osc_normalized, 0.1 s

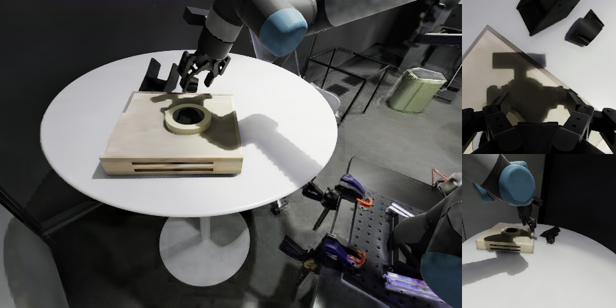R 670 -28 105, 42 7 -90, -28 -94 -20, 73. Camera 322 431 388, 32 -65 -69, -87 -49 7

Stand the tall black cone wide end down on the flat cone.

[0.048, -0.105, -0.019, -0.023, -0.107, 0.152, -0.88]
